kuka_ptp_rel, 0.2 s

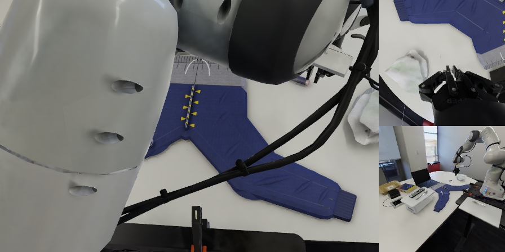R joints -35 48 3 -96 -2 145 -4, 569 -354 145, 1 2 -100, 48 88 2, 15. Camera 4 -199 850, 51 16 -85, 9 -99 -13

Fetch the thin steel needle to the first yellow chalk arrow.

PTP_REL {A1 -0.98, A2 5.03, A3 -0.03, A4 5.02, A5 -0.16, A6 -0.02, A7 -1.75}
GRIP(15.1)
